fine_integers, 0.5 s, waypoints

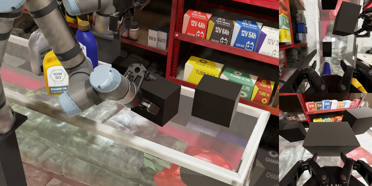R 436 -115 60, 13 65 -75, 98 -21 -1, 88. L 259 48 213, -1 0 -100, 0 -100 0, 88. Camera 838 -1043 894, -33 72 -61, 90 44 3
43601,-11451,6027,-20011,-16213,-7585,8755,25893,4838,21347,31398,27,-104,8760

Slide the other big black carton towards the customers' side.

44509,-7648,6108,-18798,-17279,-7127,8750,25881,4843,21338,31399,28,-111,8760
